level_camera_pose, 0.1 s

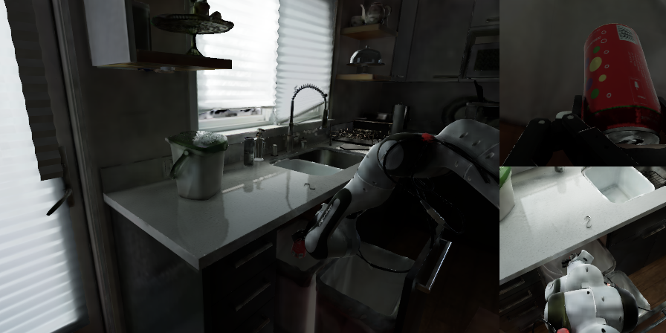R 231 626 1068, -28 70 66, -92 1 -40, 66. Camera 427, 0 28 96, 100 -1 0
R558657517472570566408501460066

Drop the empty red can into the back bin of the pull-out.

R558656517472570566408500460067
